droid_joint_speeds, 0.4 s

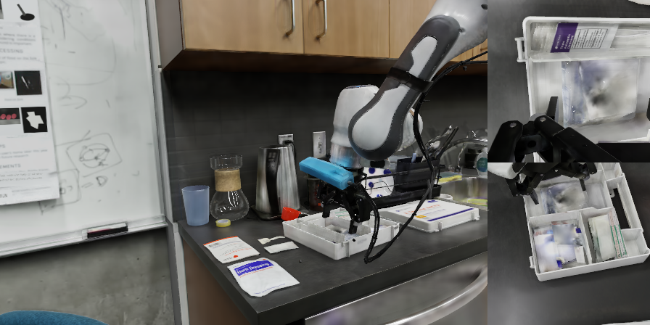R joints 32 1 -16 -146 -6 159 106, 489 141 50, 21 3 -98, 97 11 21, 88. Camera -125 646 317, 92 -38 -12, -39 -92 -6

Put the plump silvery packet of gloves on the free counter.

[0.00, 0.00, 0.00, 0.00, 0.00, 0.00, 0.00, 0.00]
